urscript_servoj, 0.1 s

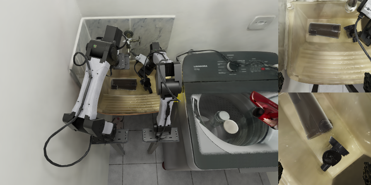R joints 3 111 77 -40 -21 -51, 415 -67 259, 26 36 -90, 83 -56 1, 94. L joints -17 77 99 -85 -7 -15, 274 87 511, 47 0 -88, 0 -100 0, 94. Camera -184 -5 1088, 47 -3 -88, -3 -100 1
servoj([0.0493, 1.9311, 1.3463, -0.6906, -0.3634, -0.8923]) # right
rq_move(0) # right
servoj([-0.2890, 1.3475, 1.7354, -1.4750, -0.1253, -0.2634]) # left
rq_move(0) # left

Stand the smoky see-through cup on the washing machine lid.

servoj([0.1032, 2.0049, 1.2821, -0.5302, -0.4086, -0.9754]) # right
